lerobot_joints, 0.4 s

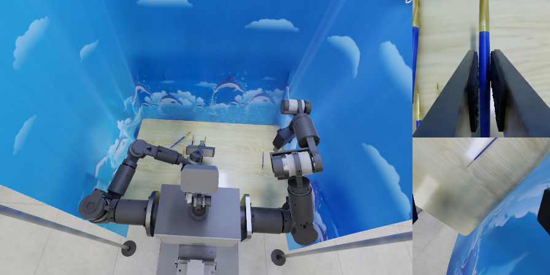R joints 54 107 -98 -69 19 -76 139, 382 -392 322, 1 -1 -100, 64 -77 2, 86. L joints -3 104 28 -81 -55 63 -110, 478 7 71, 61 -11 -79, -8 -99 8, 7. Camera -176 -17 1273, 52 1 -85, 5 -100 2
{"right_j1.pos": 54.1, "right_j2.pos": 107.5, "right_j3.pos": -98.5, "right_j4.pos": -68.6, "right_j5.pos": 18.7, "right_j6.pos": -76.3, "right_j7.pos": 138.9, "right_grip.pos": 100, "left_j1.pos": -3.5, "left_j2.pos": 103.9, "left_j3.pos": 28.5, "left_j4.pos": -81.2, "left_j5.pos": -55.5, "left_j6.pos": 63.1, "left_j7.pos": -109.6, "left_grip.pos": 9}

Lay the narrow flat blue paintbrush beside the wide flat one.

{"right_j1.pos": 54.1, "right_j2.pos": 107.5, "right_j3.pos": -98.5, "right_j4.pos": -68.6, "right_j5.pos": 18.7, "right_j6.pos": -76.3, "right_j7.pos": 138.9, "right_grip.pos": 100, "left_j1.pos": -17.3, "left_j2.pos": 98.2, "left_j3.pos": 41.4, "left_j4.pos": -102.4, "left_j5.pos": -55.6, "left_j6.pos": 56.4, "left_j7.pos": -127.4, "left_grip.pos": 0}
